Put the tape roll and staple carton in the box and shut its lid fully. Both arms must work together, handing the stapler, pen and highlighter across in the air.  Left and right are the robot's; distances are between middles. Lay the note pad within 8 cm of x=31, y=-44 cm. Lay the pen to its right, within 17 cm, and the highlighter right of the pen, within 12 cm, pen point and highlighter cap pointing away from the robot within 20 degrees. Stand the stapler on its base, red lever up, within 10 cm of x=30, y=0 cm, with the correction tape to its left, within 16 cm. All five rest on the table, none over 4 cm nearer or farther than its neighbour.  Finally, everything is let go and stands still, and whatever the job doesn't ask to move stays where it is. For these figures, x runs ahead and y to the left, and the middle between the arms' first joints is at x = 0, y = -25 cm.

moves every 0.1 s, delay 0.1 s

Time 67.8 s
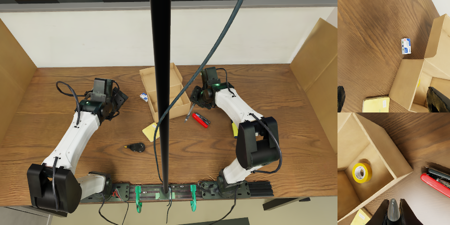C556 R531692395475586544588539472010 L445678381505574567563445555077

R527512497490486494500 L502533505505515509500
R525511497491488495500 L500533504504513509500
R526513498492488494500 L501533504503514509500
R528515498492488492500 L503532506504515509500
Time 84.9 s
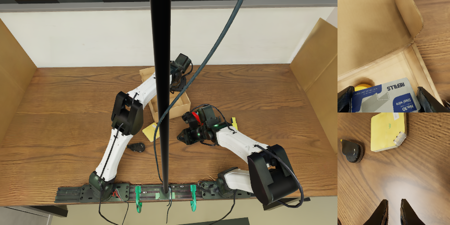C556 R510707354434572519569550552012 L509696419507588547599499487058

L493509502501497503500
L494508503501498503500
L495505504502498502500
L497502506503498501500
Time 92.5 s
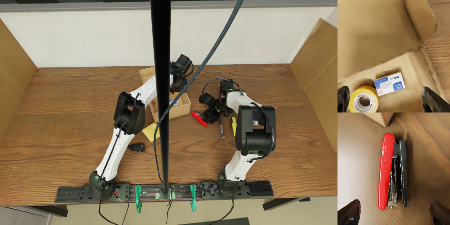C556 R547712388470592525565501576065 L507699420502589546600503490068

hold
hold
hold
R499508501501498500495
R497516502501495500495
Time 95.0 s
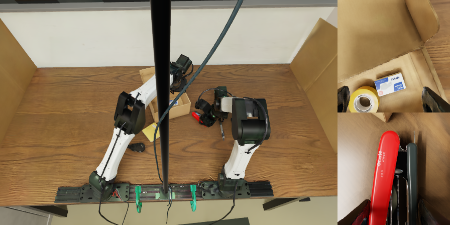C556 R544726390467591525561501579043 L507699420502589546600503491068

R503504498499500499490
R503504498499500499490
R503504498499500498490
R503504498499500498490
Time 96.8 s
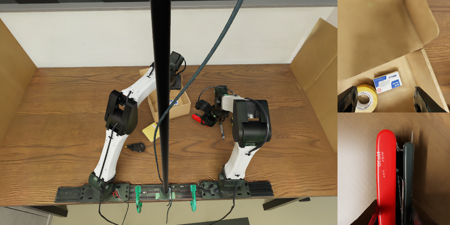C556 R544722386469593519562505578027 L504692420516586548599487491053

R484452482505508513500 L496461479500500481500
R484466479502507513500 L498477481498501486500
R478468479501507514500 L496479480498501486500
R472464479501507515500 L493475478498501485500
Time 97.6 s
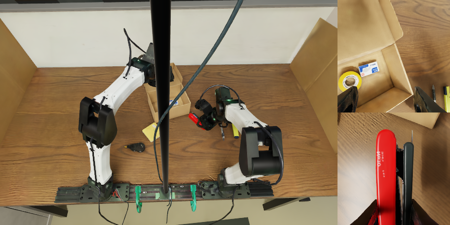C556 R535706372457587524571517568027 L499670411542574552589455492053

R472473489500505513500 L487479465496500483500
R469466498502505514500 L485481462496500482500
R466460505504505514500 L485486457495501481500
R471461508505504513500 L488494462495501485500
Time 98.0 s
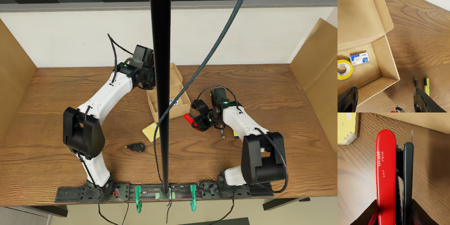C556 R528703369452585523573523564027 L494664402552568551581442494053

R471464511504504513500 L489501461494501485500
R469468512502504513500 L489509459494502484500
R473470511503503512500 L491511465493501488500
R474472511501503511500 L493514466493501488500
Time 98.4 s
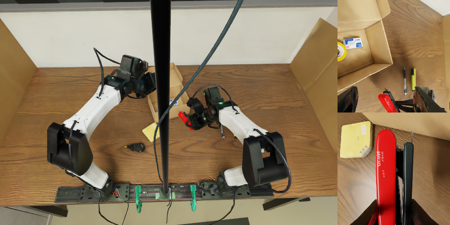C556 R521701370448582523574530561027 L490664392561562550572431497053

R474472512501503512500 L494518466493502487500
R472473513501502512500 L492527463491501486500
R473475512501502512500 L494529465491501486500
R476477510500502511500 L498530468490502487500
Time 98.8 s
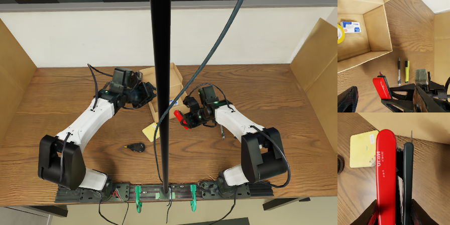C556 R515700371445580522574536556027 L487670384568556548563422501053

R479479509500502510500 L500531470489502487500
R482480510501501509500 L507534473488503489500
R483480510501501508500 L511536474487504491500
R485478510503500507500 L510527479490504493500
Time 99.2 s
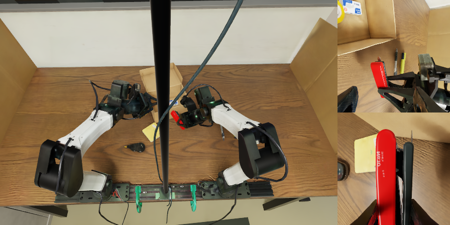C556 R512702371443580519575541552027 L487678378574551544553416507053

R487475510505499507500 L510526483490503494500
R489473510506499507500 L512526484490503494500
R489473510506499507500 L514526486490503494500
R489473510506499507500 L515526487490503495500
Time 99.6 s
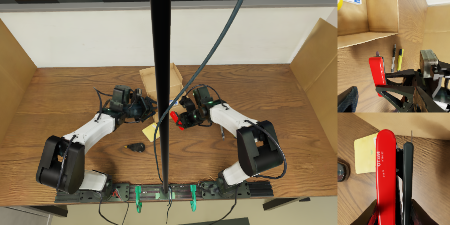C556 R511703371443580518576543550027 L489683377578548541548413511053

R489473510506498507500 L513517491492502496500
R491477507505498506500 L510511494495501498500
R494485503504499504500 L508506496497500499500
R497490501503499502500 L507503498
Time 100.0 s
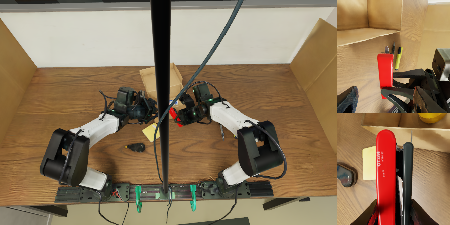C556 R509699373439577520573544552027 L492687378580547538544412515053

R499494500 L506501501500500499500
R500497500 L505499501
L506500501
L508502501500500501500
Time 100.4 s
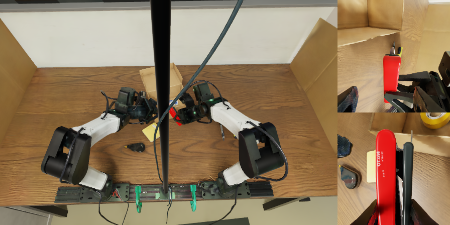C556 R508697373438575521572545553027 L493687378580546538544411516053

L507504500
L506501500
L504499499
L504498499
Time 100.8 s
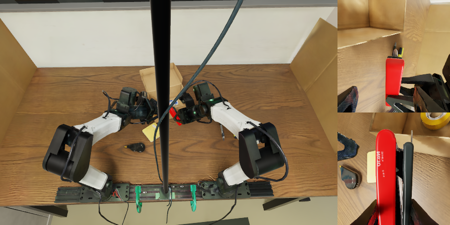C556 R508697373438575521572545553027 L494689378580548538544412517053

L504498499
L504498499
L503498499
hold
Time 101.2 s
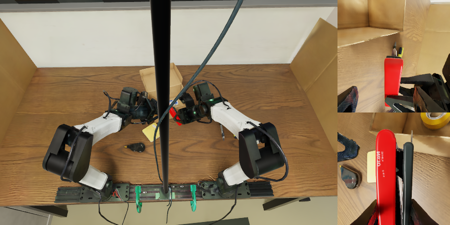C556 R508697373438575521572545553027 L494689378580548537545412517053

hold
hold
hold
L511501502501500500495
L521504503500500500495
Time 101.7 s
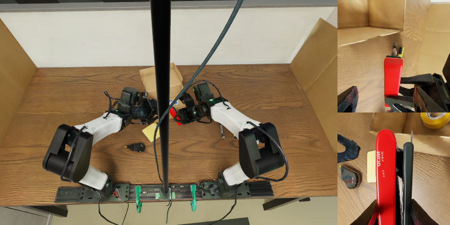C556 R508697373438575521572545553027 L495688378580547538545412517052

L526510506499500501494
L523515508498499502500
L518515510498498502490
L514513509498498501490
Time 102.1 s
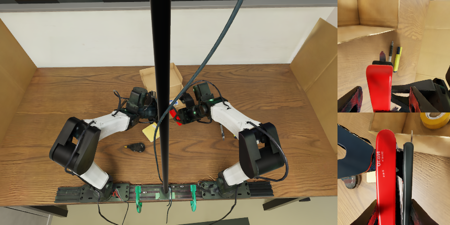C556 R508697373438576521572544553027 L504691380580547536545412515043

L508509507499498500490
L503506504499499500490
L500504502499499501490
L500503501499500501490
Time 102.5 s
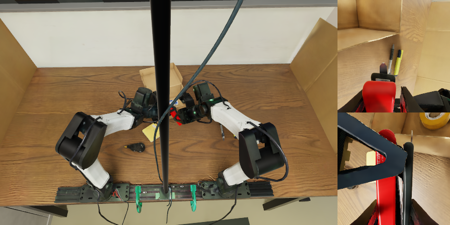C556 R508696374438576522572544553027 L507693382580548537545412516027

L501501501499500500490
L501501500500500500490
L501501500500500500495
L501501500500500500495
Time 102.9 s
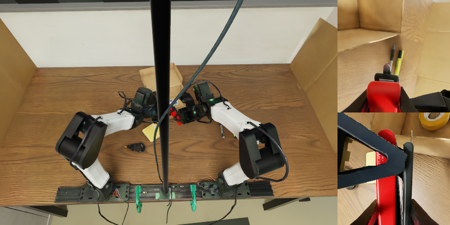C556 R508696374438576522573544553027 L507693382579548537546413516022

R500501499499500501532 L501501500500500500495
R500500499499500501532 L501501500500500500505
R500501499499500501517
L499498501
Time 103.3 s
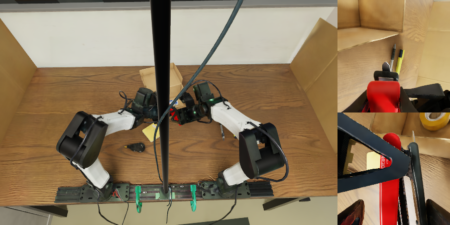C556 R508696374438575522572544553058 L507694382579549537546413517022

R511490497501500500500 L499498501
R521479495502501500500 L499498501
R519477497504501500500 L499498501
R512469496507499497532 L485494501502501502500
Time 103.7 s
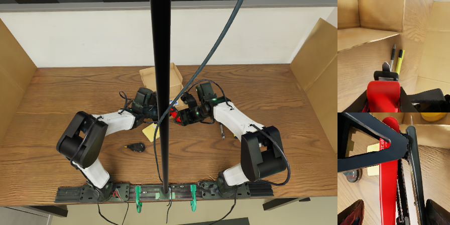C556 R511694371439576520573545552058 L507694382579549537546413517022

R508469488505498492532 L472489499504504505500
R507476492505499493515 L475486498505505504500
R493488500507501492500 L473481499508507505500
R481504501504502490500 L469484496507509507500
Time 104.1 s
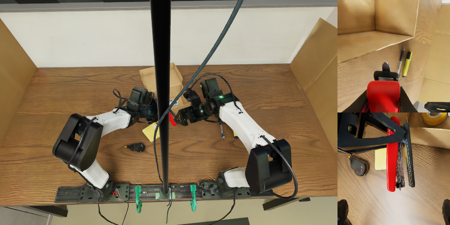C556 R513684367440577522572540556089 L500694382576554536551416519022

R476511500501504488500 L462489495507509509500
R478514505501507488500 L461492497507511510500
R480517509502508488500 L462496497506512511500
R482518511502508488500 L465499498505512511500
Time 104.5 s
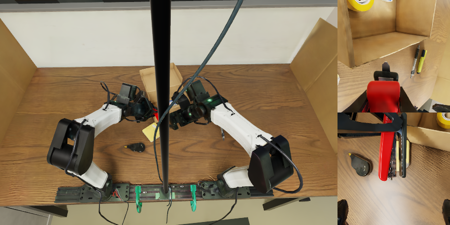C556 R503686364446581522573532561089 L486695380569565531562424520022

R484519512502508488500 L464500499505512512500
R484519514503507489500 L463502500504512513500
R485519514504506489500 L462505502503510514500
R486520514504506489500 L460510502501510515500
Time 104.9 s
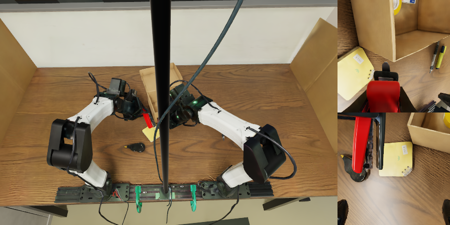C556 R495691365454586523575524561089 L474695379562574525573434517022

R485522515505506489500 L458512501499511516500
R489518514504506491500 L465511501500510514500
R490520514504506491500 L465512501499510514500
R489521515505505490500 L462513498496510516500
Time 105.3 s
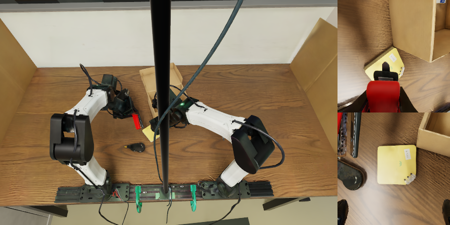C556 R489697366461589525577516562089 L462698380551584518583446514022

R492517513504505492500 L469512499497508512500
R494519513504505491500 L468515500496509513500
R493519515505505492500 L466516497493509515500
R491522514505504491500 L462520498491508517500
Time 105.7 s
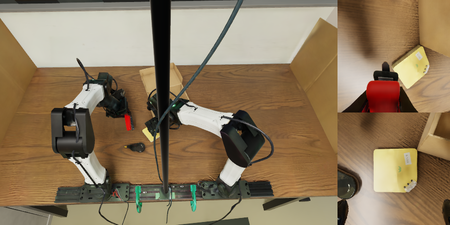C556 R485703368467591527578509562089 L452701380540591510590459511022

R494524512504504491500 L461522498490508517500
R495522511504503492500 L464523497490508517500
R495520510503503494500 L466523497490508516500
R498520507502503495500 L473523496489508516500
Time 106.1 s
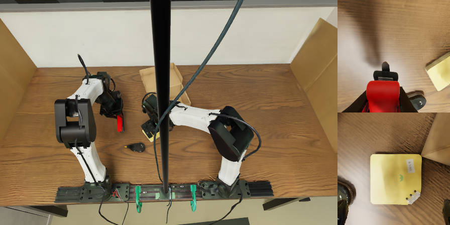C556 R482709369473592528578503563089 L442708381525597499597475509022

R501520506501503495500 L478523496489508515500
R501517507502503496500 L481522496489506514500
R500515508502503497500 L482521495489504513500
R501512507502503497500 L488520491490503510500
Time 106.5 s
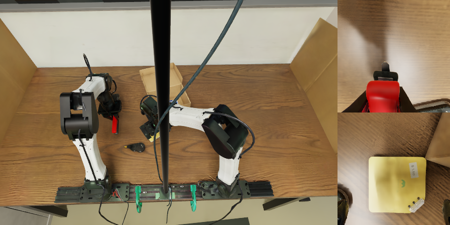C556 R480713370474592529577502563089 L434715381509599487599491506022

R503510505502503497500 L493519487492503508500
R503509505502503497500 L496517485493502505500
R504508504502503497500 L497516483493502504500
R505509504502503496500 L498515482492501502500
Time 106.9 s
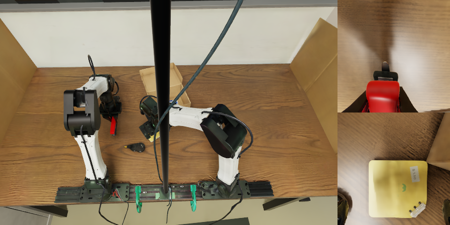C556 R480714370473592529577502563089 L433718382503599484600497504022

R505509504502503496500 L499516483492501502500
R505508502501503497500 L500516487494501501500
R504506501 L500515488495501501500
R503504500 L500514489495500501500
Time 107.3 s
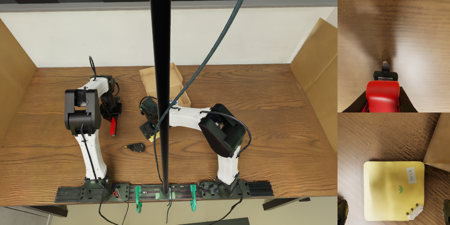C556 R480715371476592531578500562089 L432720382502599484600499504022

R502504499 L501514489495500500500
R502504498 L501514488495500500500
R502503498 L501512486495500500500
R501502498 L501510484494500500500
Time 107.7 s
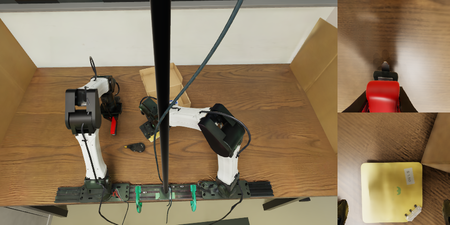C556 R481715372477592532579499561089 L432721384502599486600499504022

R501501498 L501510483493500500500
L501510483493500500500
L501510483493500500500
L501510485494500500500
L501507489496500500500
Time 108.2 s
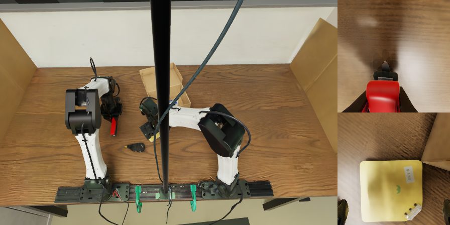C556 R481716371477592531579499561089 L432722382502599484600499504022

L501504493
L500502497
hold
hold
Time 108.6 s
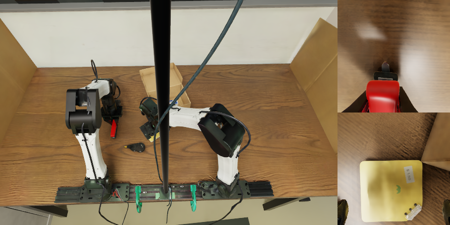C556 R481716371477592531579499561089 L432724380502598482600499504022

hold
R498505500
R496511500
R496515501
R497519501
R499513501
R500507500
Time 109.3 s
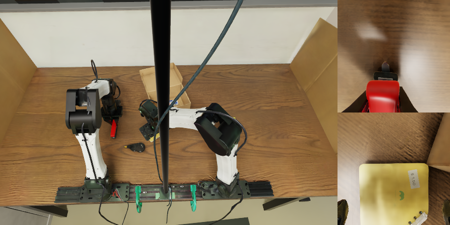C556 R480720372477592531579499561089 L432724380502598482600499504022

R499503500 L500501500
R499502501 L500503500
R499501501 L500503500500500500519
L500503499499500500519
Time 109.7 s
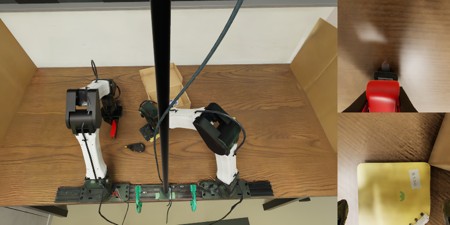C556 R480720372477592531579499561089 L432724380502598481600499504026

R499509502 L500501501500500500511
R498517503 L500499503
R500520501 L500484508504501500500
R501519500 L500470514506502500500
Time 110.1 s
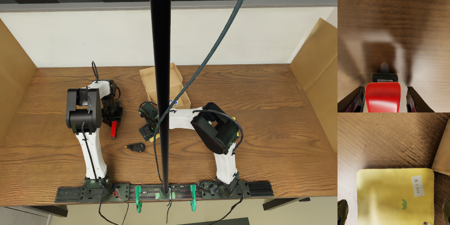C556 R479723372476592532579499561089 L432725379502598480600499504040

R501512501 L500464518508503500500
R501506501500500500495 L500452522511506500526
R502505500499500499495 L501444518510509499526
R503505500499500499490 L501452516510509499512
